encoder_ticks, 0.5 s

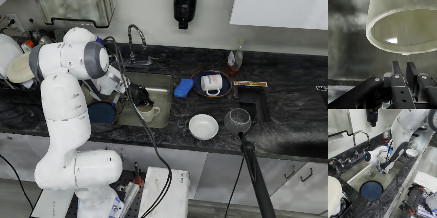R joints 15 28 -9 -122 -57 121 141, 518 -118 -7, -7 -77 -63, 100 -7 -2, 13. Camera -263 -297 944, 62 9 -78, 14 -99 0
2213,2367,1942,656,1404,3426,3656,13

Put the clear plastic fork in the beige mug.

2222,2365,1938,653,1406,3440,3659,0
